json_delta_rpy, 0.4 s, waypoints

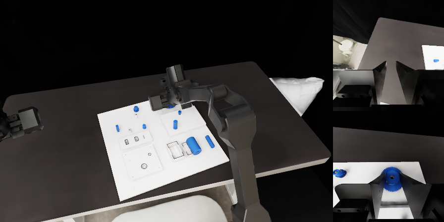R 566 -176 36, 69 9 -72, 12 -99 0, 29. L 370 318 201, 58 12 -81, 21 -98 1, 22. Camera -122 -4 708, 67 -16 -72, -23 -97 0

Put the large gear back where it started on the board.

{"right": {"position": {"x": 1.0, "y": 0.0, "z": -5.1}, "rotation": {"roll": 0.0, "pitch": -0.2, "yaw": 0.0}, "grip": 0.49}, "left": {"position": {"x": 0.1, "y": 0.2, "z": -0.1}, "rotation": {"roll": 0.1, "pitch": 0.0, "yaw": 0.1}, "grip": 0.26}}
